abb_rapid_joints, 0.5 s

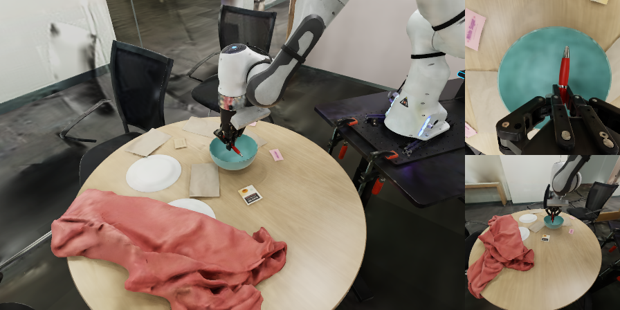R joints 0 42 -12 -106 13 149 48, 630 -133 74, 2 0 -100, 94 35 2, 12. Camera 878 616 699, -25 -72 -65, -95 32 0
MoveAbsJ [-0.4,42.2,-11.8,-105.8,13.3,149.1,48.0], vmax, fine, tool0;
g_MoveTo 12.0;

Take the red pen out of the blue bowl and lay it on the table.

MoveAbsJ [9.7,29.0,-14.9,-120.2,10.8,148.9,55.4], vmax, fine, tool0;
g_MoveTo 0.0;
